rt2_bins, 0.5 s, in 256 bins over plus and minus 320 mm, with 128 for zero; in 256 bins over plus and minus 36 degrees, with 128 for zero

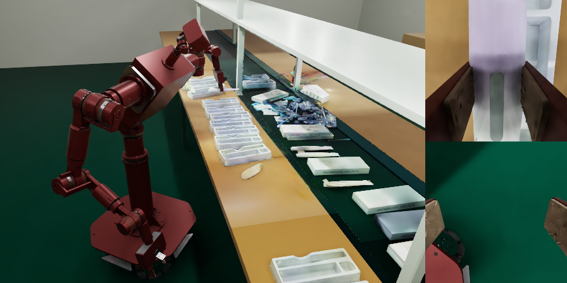R 381 -401 -287, 22 2 -98, -1 -100 -2, 74. L 157 809 115, 16 12 -98, 60 -80 0, 27. Base. Head 52 65. Camera 998 -1188 854, -36 80 -47, 91 41 0

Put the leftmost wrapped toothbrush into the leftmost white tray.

0 128 128 128 128 128 128 1 124 123 119 127 127 127 197 128 128 128 128 128
